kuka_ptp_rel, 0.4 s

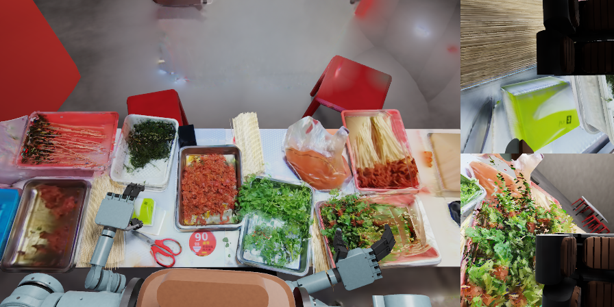R joints 87 -94 35 67 -100 -130 -38, 273 -417 229, 78 -1 -63, -2 100 -3, 124, tips -77 -50 122, -115 -189 105, -91 -202 100, -14 -82 62, 6 -92 53. L joints -52 -94 -102 105 -137 -30 -34, 356 339 96, 5 1 -100, 97 24 5, 108, tips -77 59 117, -102 180 109, -77 192 105, -12 82 60, 8 92 53. Camera 16 -19 1273, 45 1 -89, 5 -100 1

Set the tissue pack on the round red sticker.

R: GRIP(125.7)
L: PTP_REL {A1 -0.28, A2 -0.37, A3 -0.18, A4 -1.30, A5 -0.60, A6 -1.09, A7 1.20}
L: GRIP(110.2)
